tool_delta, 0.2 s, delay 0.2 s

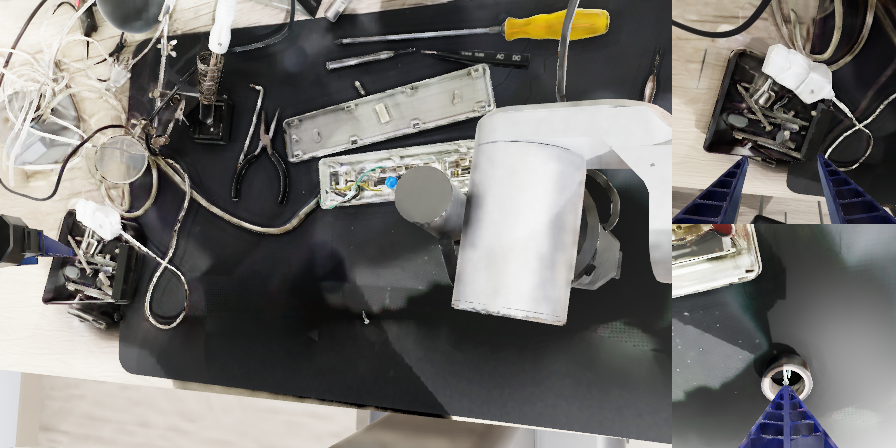R -37 660 30, 0 100 1, 99 0 -15, 1. L -641 588 50, 1 100 0, 99 -1 14, 59. Camera 696, -38 92 11, 92 38 0

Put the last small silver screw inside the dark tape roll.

R499501505499500501509 L500500500500500500501
